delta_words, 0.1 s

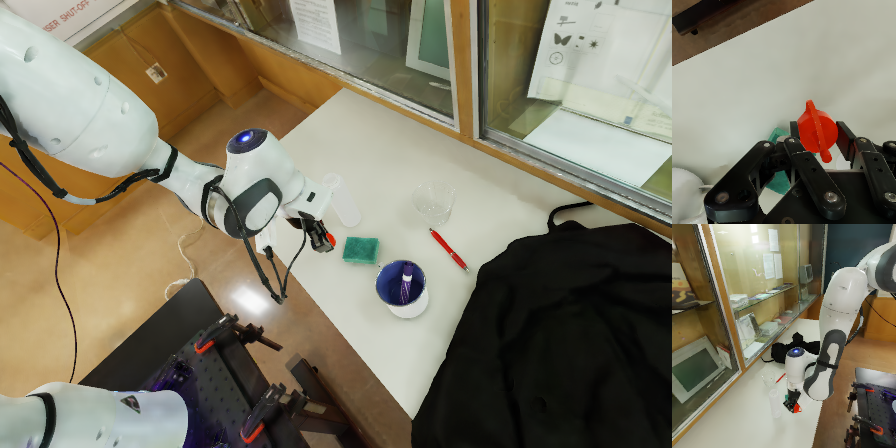R -254 647 428, 1 100 2, -28 -1 96, 41. Camera 703, -27 78 56, 94 33 0

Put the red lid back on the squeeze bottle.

R left 8 up 89 near 10 tipnear 1 tipleft 1 close 40
